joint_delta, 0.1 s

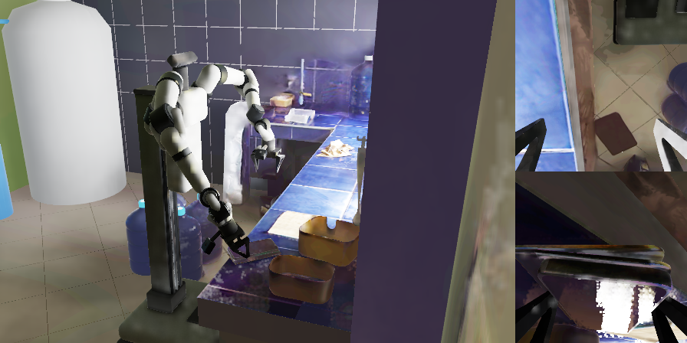R joints -64 57 -105 -72 -117 1 19, 382 -343 20, 35 29 -89, -69 73 -3, 74. L joints -54 72 -76 -142 -7 58 -58, 292 172 130, -3 -1 -100, -100 1 3, 89. Camera 918 -1651 819, -32 88 -34, 94 34 0

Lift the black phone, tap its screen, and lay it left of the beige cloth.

R494501496498505501500460 L500500500500500500500499
